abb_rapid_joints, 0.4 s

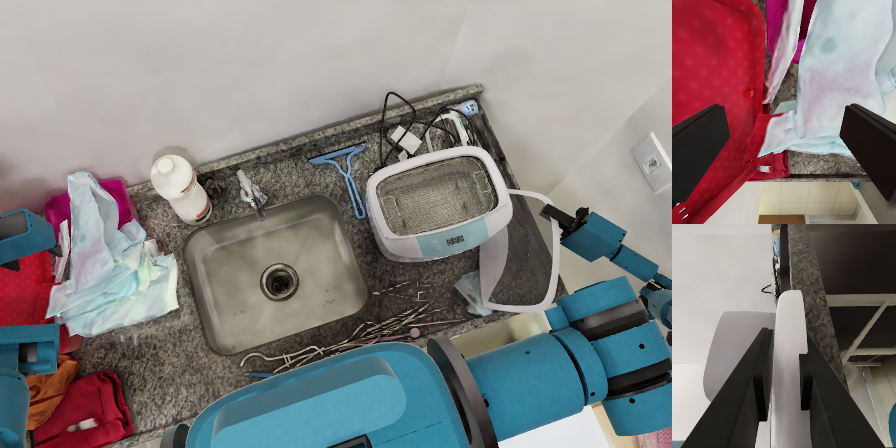R joints 89 -49 38 22 20 94 -63, 297 -629 29, 79 61 0, 0 1 -100, 12. L joints -131 -77 114 -113 -42 140 -46, 467 421 258, 1 -1 -100, 2 -100 1, 72. Camera 58 -28 1241, 29 -9 -95, -31 -95 0
T_ROB_R: MoveAbsJ [89.2,-48.9,38.0,22.0,20.4,93.7,-63.0], vmax, fine, tool0;
T_ROB_R: g_MoveTo 12.2;
T_ROB_L: MoveAbsJ [-130.9,-77.3,113.8,-113.1,-41.5,140.5,-46.4], vmax, fine, tool0;
T_ROB_L: g_MoveTo 72.0;

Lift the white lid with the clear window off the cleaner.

T_ROB_R: MoveAbsJ [88.3,-48.9,38.5,22.4,21.2,94.7,-62.8], vmax, fine, tool0;
T_ROB_R: g_MoveTo 0.0;
